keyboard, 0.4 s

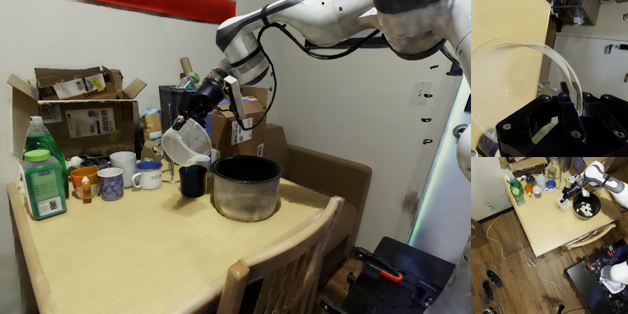R -144 161 673, -49 56 -67, -26 -83 -50, 8. Camera 456, 2 33 94, 100 -6 0

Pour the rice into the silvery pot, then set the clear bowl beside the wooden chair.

> a73 f53 s43 i24 q7 l11 x8
